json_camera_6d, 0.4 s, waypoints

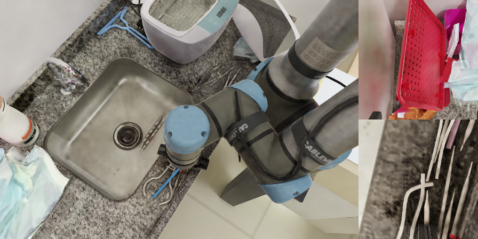R 11 115 746, 2 32 95, 95 30 -11, 3. L -380 291 246, -42 6 91, 55 -78 30, 88. Camera 874, 0 -36 -93
{"right": {"position": [0.011, 0.115, 0.746], "rotation": [0.318, -0.901, 0.296, 0.948, 0.296, -0.115], "gripper": 0.003}, "left": {"position": [-0.380, 0.291, 0.246], "rotation": [-0.724, -0.623, -0.297, 0.547, -0.780, 0.303], "gripper": 0.088}}

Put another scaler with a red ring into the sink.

{"right": {"position": [0.022, 0.075, 0.757], "rotation": [0.317, -0.909, 0.269, 0.948, 0.299, -0.109], "gripper": 0.000}, "left": {"position": [-0.380, 0.291, 0.246], "rotation": [-0.724, -0.623, -0.297, 0.547, -0.780, 0.303], "gripper": 0.088}}
